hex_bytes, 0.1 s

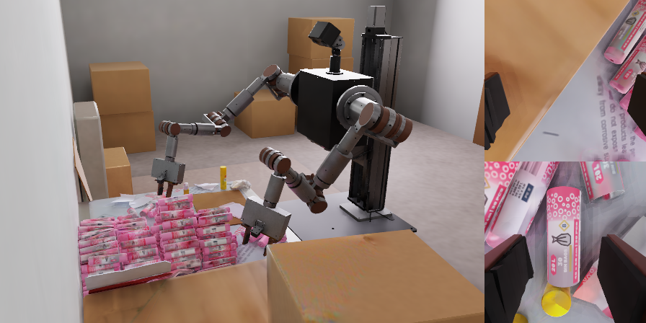R -339 802 1788, -17 95 -27, -86 0 52, 40. L 45 756 1272, -28 96 -8, -82 -19 54, 72. Camera 869, 0 34 94, 100 0 0

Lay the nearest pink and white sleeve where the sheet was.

7F27F38617E481481D72E800800800800800800000
